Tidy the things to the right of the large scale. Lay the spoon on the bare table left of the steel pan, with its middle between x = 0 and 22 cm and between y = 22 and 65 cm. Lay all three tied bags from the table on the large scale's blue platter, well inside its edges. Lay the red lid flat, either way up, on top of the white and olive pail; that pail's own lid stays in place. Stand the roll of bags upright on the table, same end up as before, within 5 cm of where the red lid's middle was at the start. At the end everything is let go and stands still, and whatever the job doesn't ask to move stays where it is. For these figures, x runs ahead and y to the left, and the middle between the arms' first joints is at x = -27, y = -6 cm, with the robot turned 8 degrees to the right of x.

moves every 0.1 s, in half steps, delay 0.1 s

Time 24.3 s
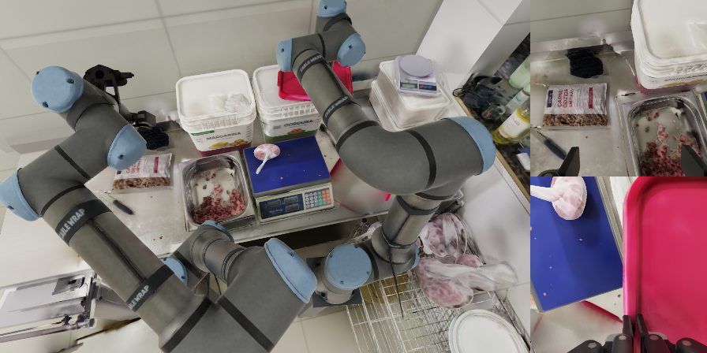C560 R541691444500600500497500600008 L411655376495588547600501509088

R422510533498458500493
R455508519500476500493
R475504508500486500493
R488504505500494500493
R494502504
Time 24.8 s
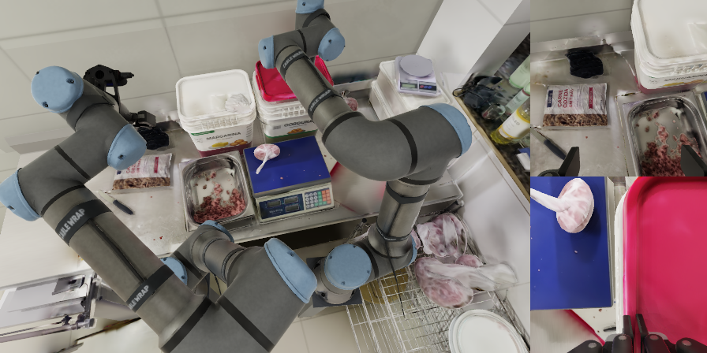C560 R531692448500600500479500598008 L411655376495588547600501509088

hold
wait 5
R502512498
R502524498
R502530498
R502530498
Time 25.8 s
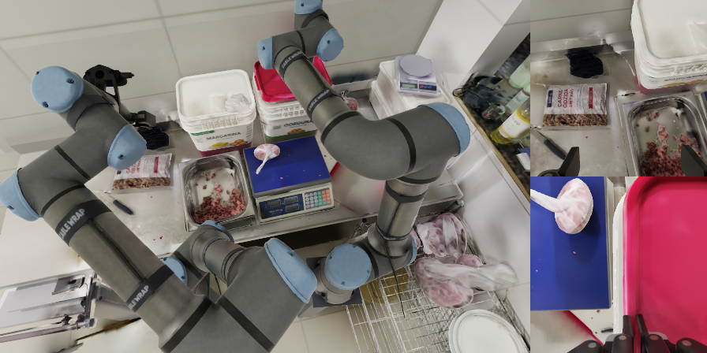C560 R531694449500600500479500598008 L411655376495588547600501509088

R500526498
R500520500
R500514500
R500510500500500500523
R502508498500500500523
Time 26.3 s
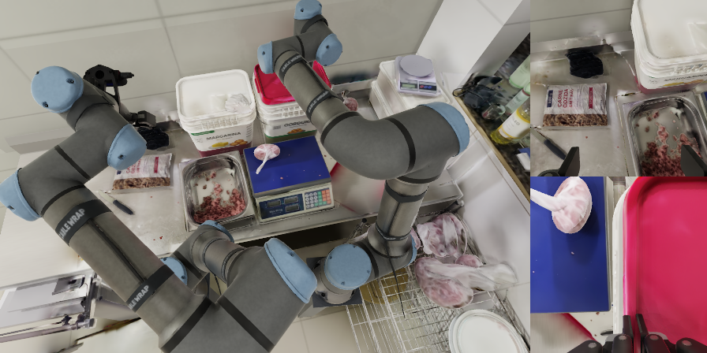C560 R531697449500600500479500598008 L411655376495588547600501509088

R502506498500500500523
R502504498500500500523
R502502498500500500513
R500498500
R500498500
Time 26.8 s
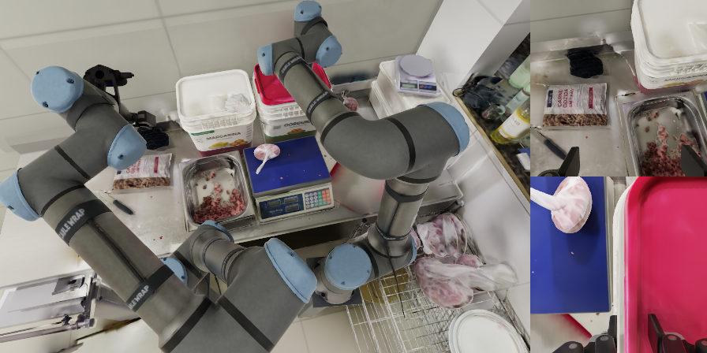C560 R531698448500600500479500598030 L411655376495588547600501509088

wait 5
R500468500
R500438500
R533420514502484502520
R566408530506468504520
R595406544510452507539
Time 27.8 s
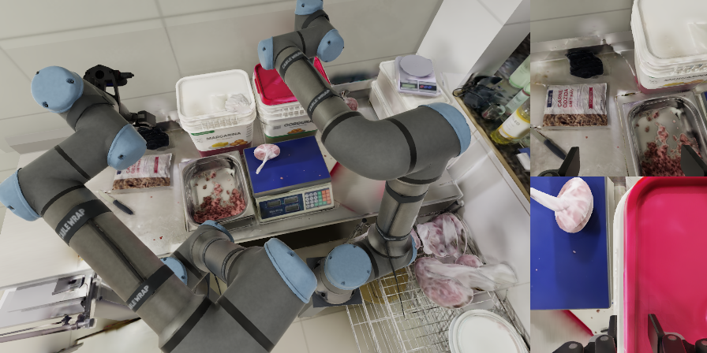C560 R533690449500600501476499597030 L411655376495588547600501509088

R615406552511444509539
R627408556513438511540
R630412559513436511538
R601434545511450509525
R570458531508466505519
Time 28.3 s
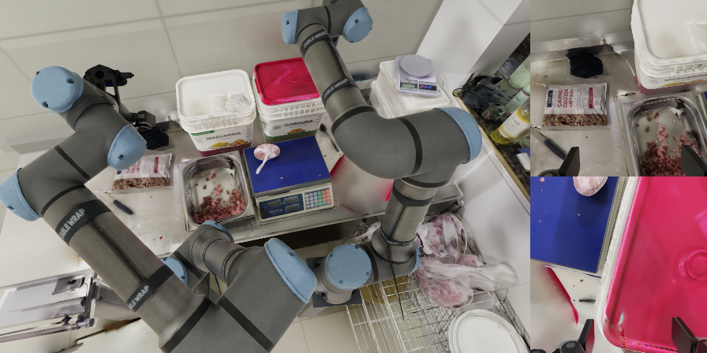C560 R550676457493600506448491585081 L411655376495588547600501509088

R539478519504480502507
R519492509502490500500
R510498505
R504502502
R502504502
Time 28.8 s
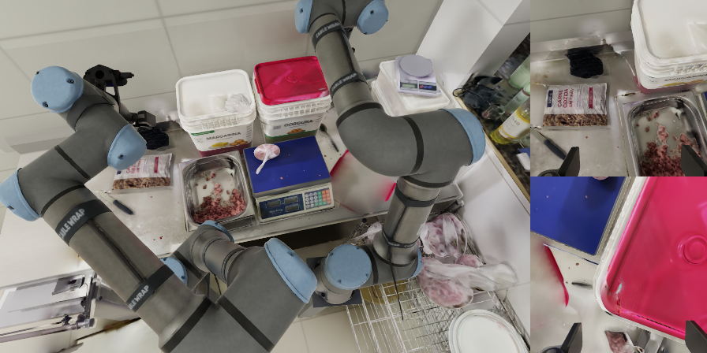C560 R555673459492599508441489580088 L411655376495588547600501509088

hold
hold
hold
hold
hold
R503510512500500502500
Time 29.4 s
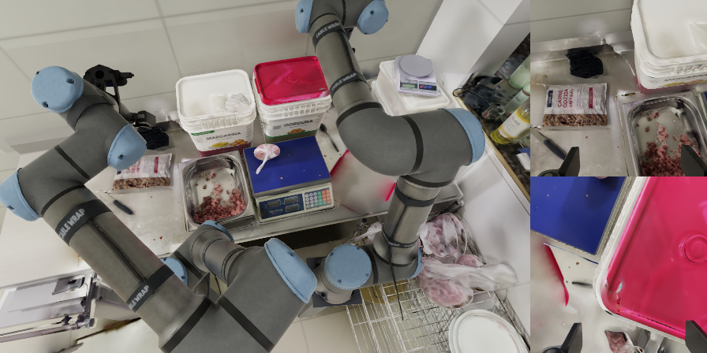C560 R555673460492599508441489580088 L411655376495588547600501509088

R517540545500494502500
R542588593502484504500
R575646645504474506500
R612710686504466506500
R598680655504470506500
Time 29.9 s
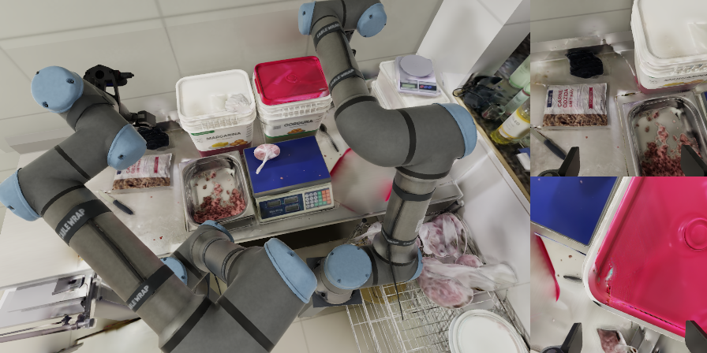C560 R561685472490599507436488576088 L411655376495588547600501509088

R627726665506466506500
R599672617506474504500
R630720627508470507500
R602670591506476504500
R634722599508472505500
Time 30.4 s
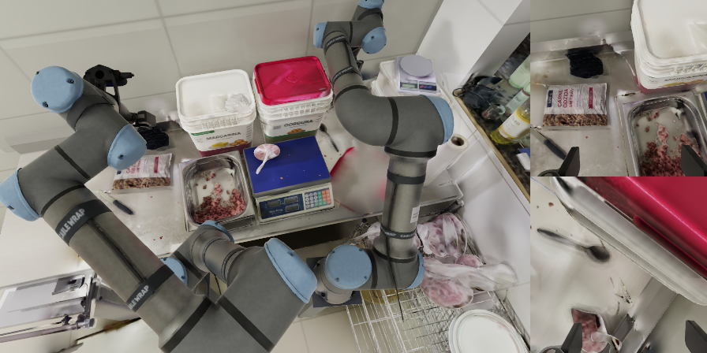C560 R578716494485599508425484564088 L411655376495588547600501509088

R604672571506478504500
R630714571508474505500
R642734561508472505500
R615690546508476503500
R612684535508478503500
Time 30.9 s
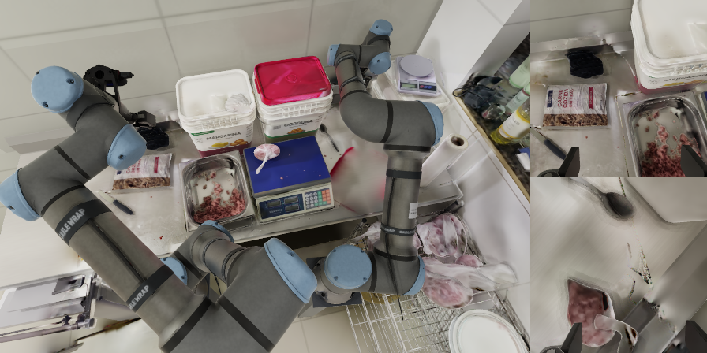C560 R597747505482598509418480553088 L411655376495588547600501509088

R587644522506482502500
R561602514504488502500
R540564507502492502500
R522534503
R512516501
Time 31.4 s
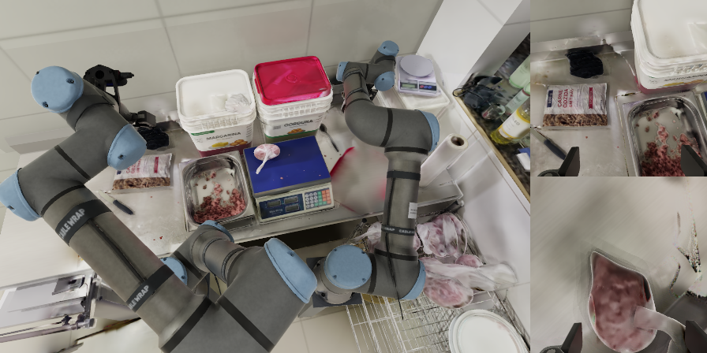C560 R607764508480598510414478547088 L411655376495588547600501509088

R506506500
R504502500
hold
hold
hold
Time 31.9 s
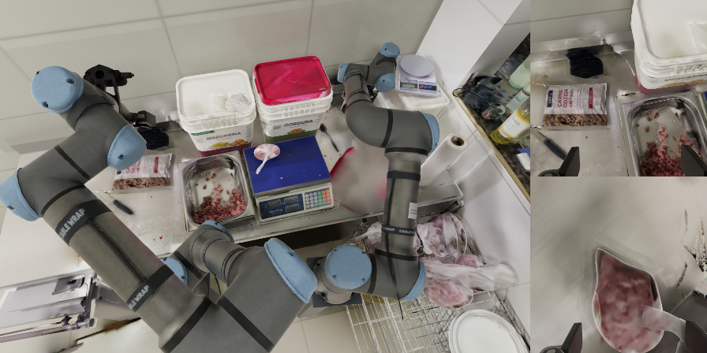C560 R608765508480597510414477546088 L411655376495588547600501509088

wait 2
R496512502
R496522502
R494532504
R494532504
R492534501
R494534502
R494532502
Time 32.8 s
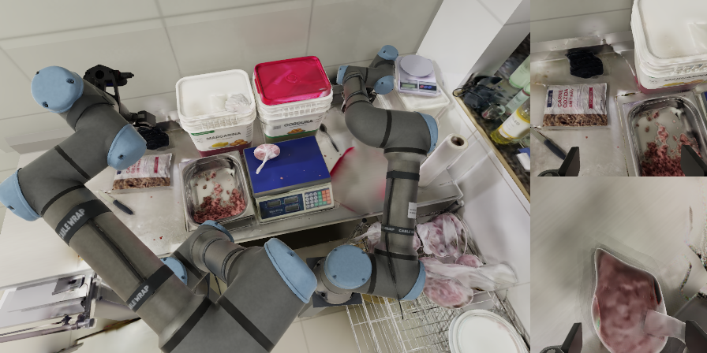C560 R607769508480597510414477546088 L411655376495588547600501509088

R494532502
R494530502
R494524502
R494522502
R496520502
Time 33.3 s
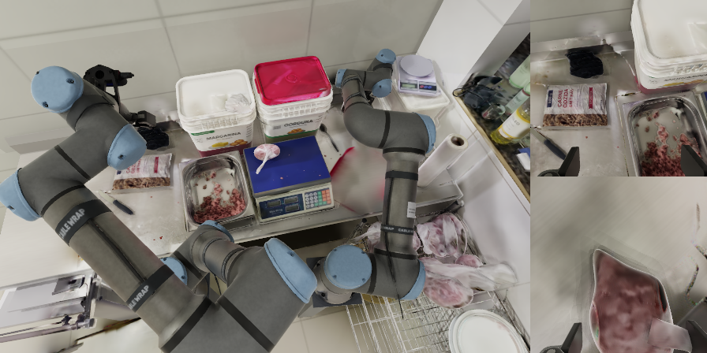C560 R606773508480597510414477546088 L411655376495588547600501509088

R496520500
R496520500
R496518502
R496516500
R496516500
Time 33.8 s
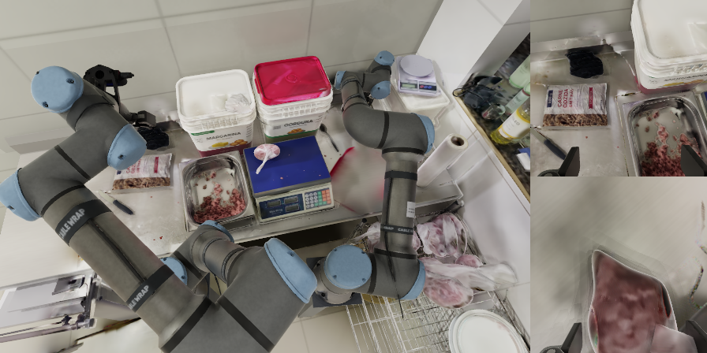C560 R606776509480597510414477546088 L411655376495588547600501509088

R496514500
R498512500
R498512500
R498512500
R498512500
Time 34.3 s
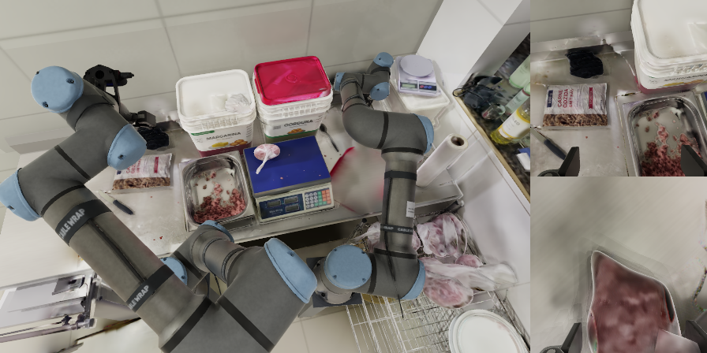C560 R606777509480597510414477546088 L411655376495588547600501509088

R496510502
R496510502
R496510502
R498510502
R498508502
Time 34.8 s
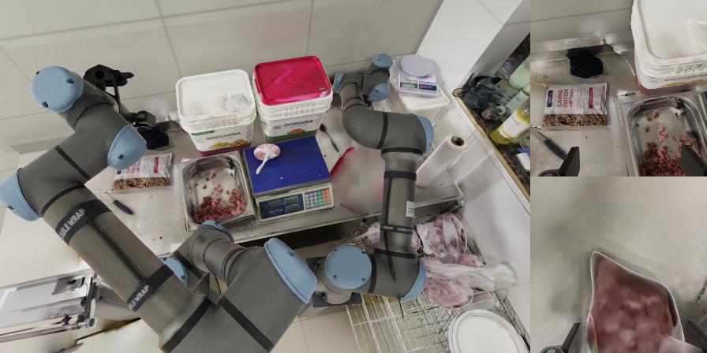C560 R605779509480597510414477546088 L411655376495588547600501509088

R498508502
R498506502
R498506502
R498504502
hold
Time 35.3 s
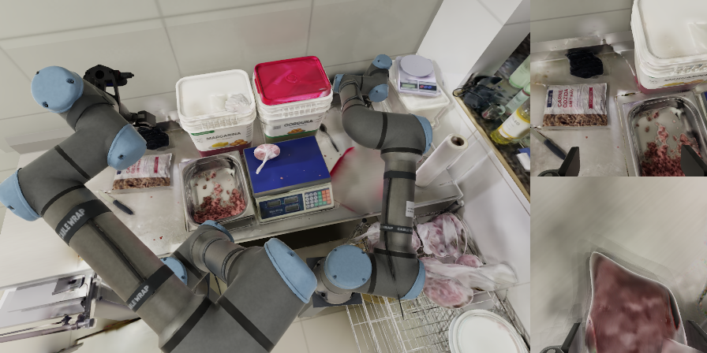C560 R605780509480597510414477546088 L411655376495588547600501509088

hold
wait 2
R500500500500498500460
R500500500500498500460
R500500500500498500460
hold
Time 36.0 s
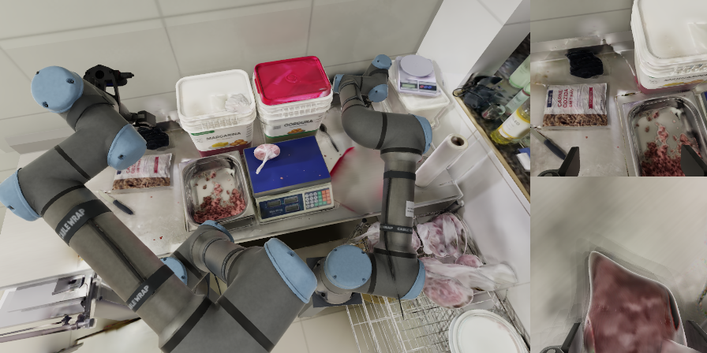C560 R605780509480597510414477546074 L411655376495588547600501509088

R500500498500500500460
R500500498500500500460
R500500498500500500460
R500500498500500500460
hold
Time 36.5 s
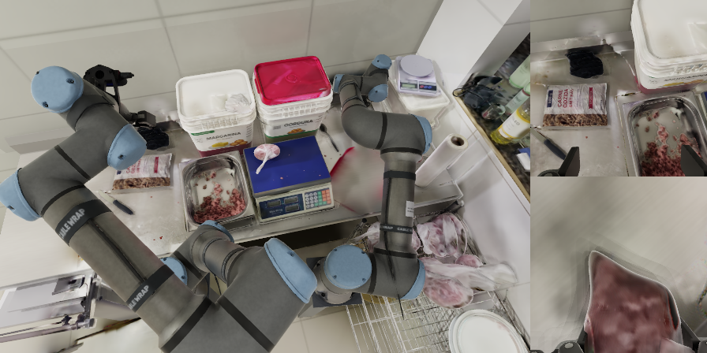C560 R605780509480597510414477545071 L411655376495588547600501509088

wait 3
R503476492
R505454488
R509426481
R513400479
R516388475
R516382473
R504384444502512500490
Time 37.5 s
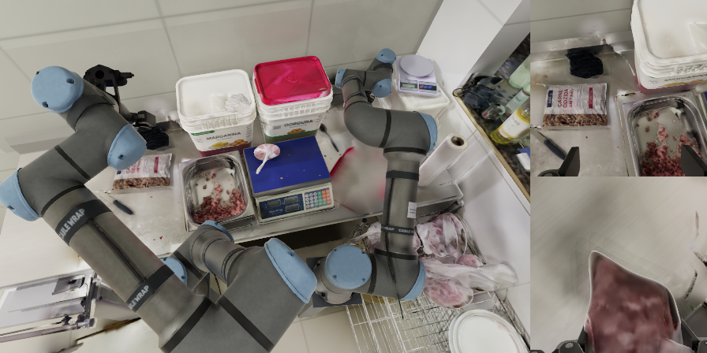C560 R606768506480597510414478545071 L411655376495588547600501509088

R492388415502524500490
R479392388500534500490
R472396372500540500490
R467398362500542500490
R465400357500544500490
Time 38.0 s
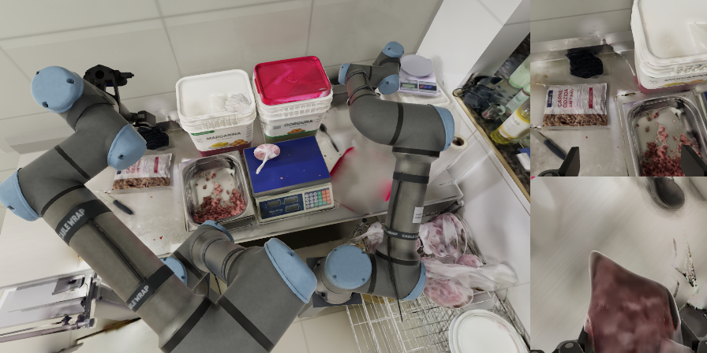C560 R604752492481597512421478557071 L411655376495588547600501509088

R464400353502546500490
R464400353502546500490
R464400353502546500490
R464402353502546500490
R464402353500546500490
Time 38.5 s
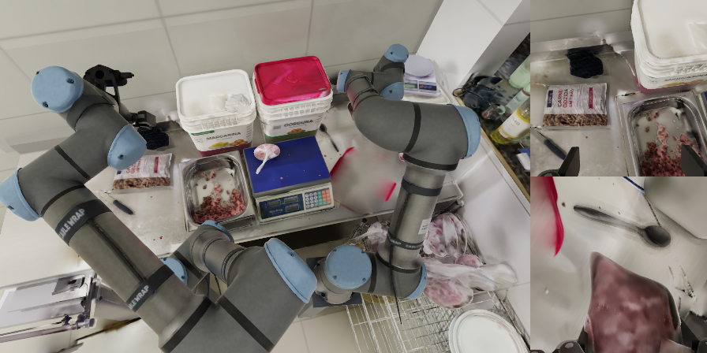C560 R599737470485597517436478574071 L411655376495588547600501509088

R464402353500546500490
R464402353500546500490
R464402353500546500490
R464404353500546500490
R466404351500546500490
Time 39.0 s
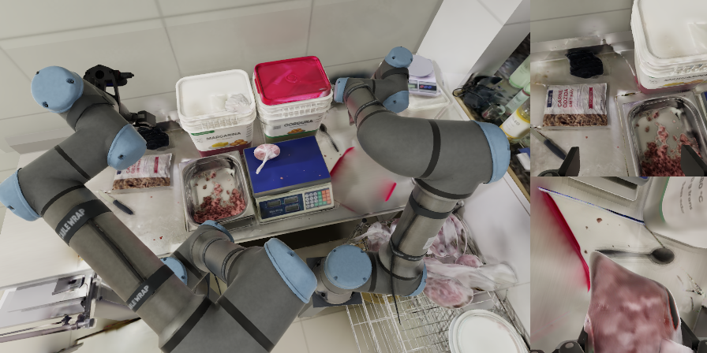C560 R593723448489597520456478587070 L411655376495588547600501509088

R473428386500536500490
R483452421502524500490
R491472455502514500490
R496486476502508500490
R497492488
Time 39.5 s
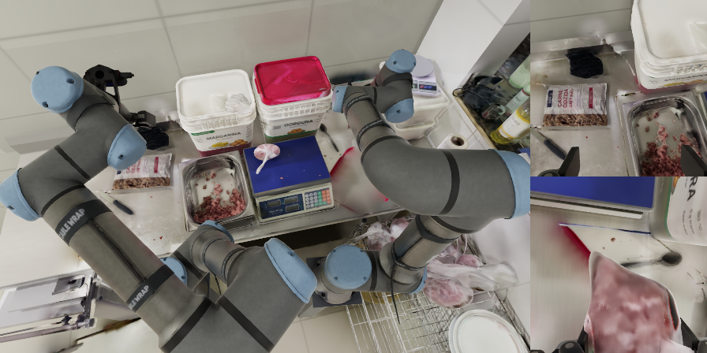C560 R590714435492597521469478592070 L411655376495588547600501509088

R498496494
hold
hold
hold
hold
